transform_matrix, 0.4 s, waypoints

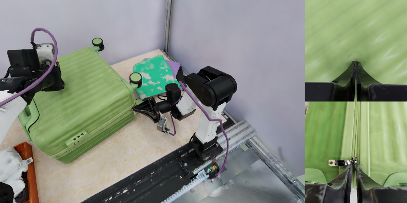R 296 -140 123, 16 99 -6, 3 6 100, 8. L 465 99 270, 75 -33 -57, -41 -91 -2, 0. Camera -114 3 753, 52 -29 -80, -49 -87 0
right matrix: -0.986 0.035 0.160 0.296 0.162 0.058 0.985 -0.140 0.025 0.998 -0.063 0.123; gripper: 0.008
left matrix: 0.513 -0.411 0.753 0.465 -0.249 -0.911 -0.328 0.099 0.821 -0.020 -0.570 0.270; gripper: 0.000

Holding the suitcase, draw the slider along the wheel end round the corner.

right matrix: -0.996 0.027 0.087 0.283 0.088 0.059 0.994 -0.118 0.022 0.998 -0.061 0.121; gripper: 0.007
left matrix: 0.560 -0.420 0.714 0.454 -0.268 -0.908 -0.323 0.096 0.784 -0.011 -0.621 0.254
